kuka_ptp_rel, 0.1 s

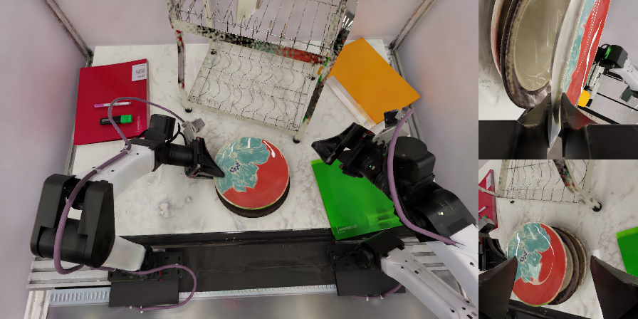R joints 23 44 43 -29 3 46, 243 -177 226, 82 31 -49, -6 -79 -61, 83. L joints -13 95 46 -20 58 -25, 235 96 92, 0 -87 -49, 2 -49 87, 8. Camera 7 53 815, 35 -2 -94, -4 -100 1

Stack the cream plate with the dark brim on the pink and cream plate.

R: PTP_REL {A1 0.14, A2 0.10, A3 0.10, A4 -0.03, A5 0.15, A6 -0.08}
R: GRIP(83.6)
L: GRIP(0.0)
